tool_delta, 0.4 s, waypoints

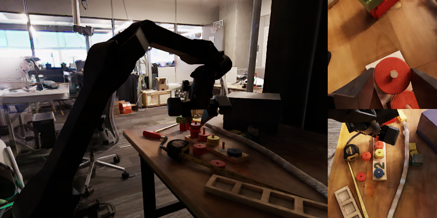R 98 187 652, -5 86 51, 100 1 8, 33. Camera 249, 0 21 98, 100 2 0

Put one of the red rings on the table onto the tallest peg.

R499500501500500500515
